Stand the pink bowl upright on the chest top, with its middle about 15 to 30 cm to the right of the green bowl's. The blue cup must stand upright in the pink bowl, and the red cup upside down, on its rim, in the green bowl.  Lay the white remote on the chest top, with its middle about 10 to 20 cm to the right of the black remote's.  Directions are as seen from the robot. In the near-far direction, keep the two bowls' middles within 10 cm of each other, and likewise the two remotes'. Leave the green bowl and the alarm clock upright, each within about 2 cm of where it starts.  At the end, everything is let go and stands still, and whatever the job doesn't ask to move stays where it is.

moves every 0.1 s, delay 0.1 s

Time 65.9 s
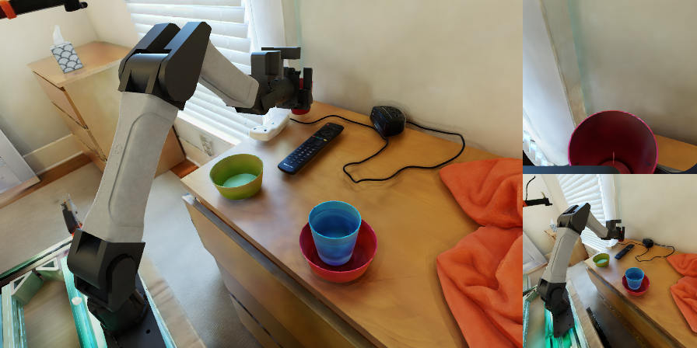C538 R511599460546529584587501452066

R499476497
R499480497
R500480498
R500478498503500498490
R500478499503500498490
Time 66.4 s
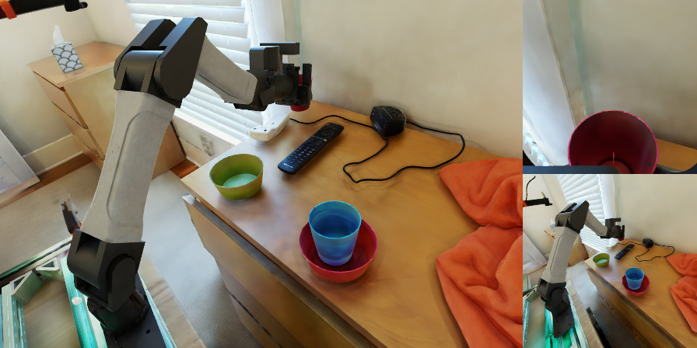C538 R511597460546529584587501452066

R500479499503500498490
R500481501503500498490
R500489500
hold
R500505499
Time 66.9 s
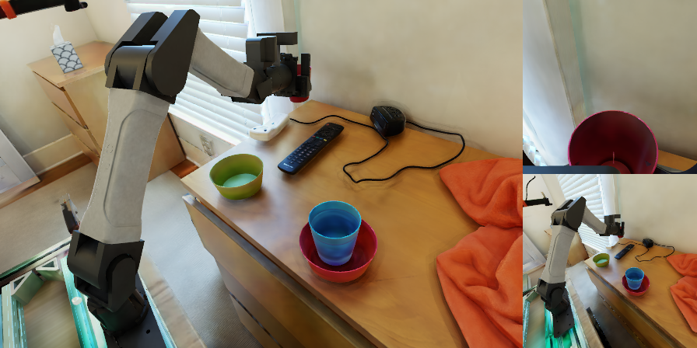C538 R511590460547525585587501452065

R500506500
R501504500
R501503501
R501503501
R500503501
R501503501
R501503501
R501503501
R500503501
R500503501
R500503501
R501503501
R501503501
R500503500
R500503501
hold
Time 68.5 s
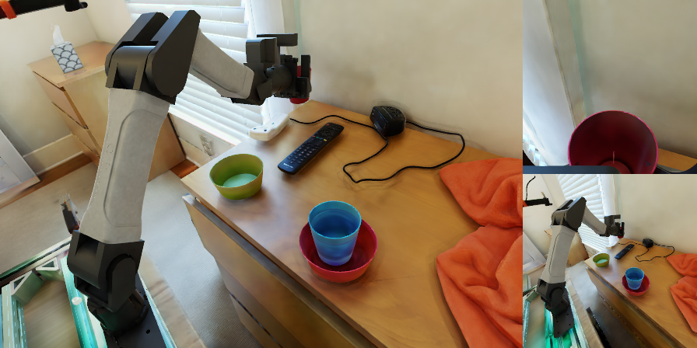C538 R511592460547526585587501451065

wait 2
R500498501
R500497501
R500497501
R499492494499500500490
R498486488498499501490
